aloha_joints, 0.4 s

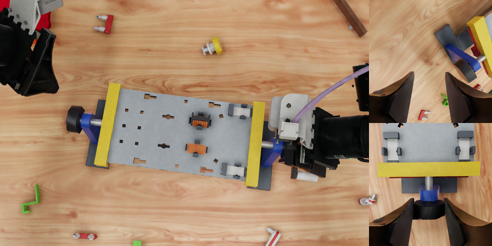R joints 12 83 56 -44 -42 -64, 269 -161 116, 10 70 -71, 99 -13 1, 44. L joints -1 108 94 -63 30 34, 380 232 138, 18 -49 -85, -64 -71 28, 46. Camera 148 -1 755, 24 0 -97, 0 -100 0
[-0.020, 1.889, 1.639, -1.092, 0.518, 0.590, 0.51, 0.202, 1.453, 0.981, -0.775, -0.730, -1.119, 0.49]

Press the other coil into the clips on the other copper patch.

[0.176, 1.864, 1.442, -0.808, 0.788, 0.903, 0.52, 0.202, 1.453, 0.981, -0.775, -0.730, -1.119, 0.00]
